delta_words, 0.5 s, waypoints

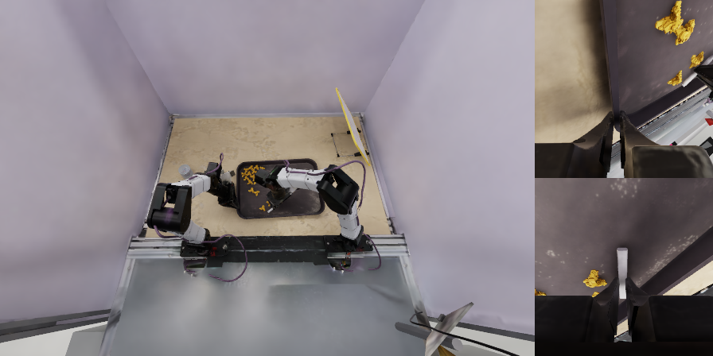R 34 942 333, 13 99 0, 62 -9 -78, 8. L -143 939 336, 52 85 2, 85 -52 6, 8. Camera 962, 0 89 45, 100 0 0

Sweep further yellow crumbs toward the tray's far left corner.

R left 53 down 5 away 37 tipaway 2 cw 3 tipright 1 close 8 L right 0 close 8
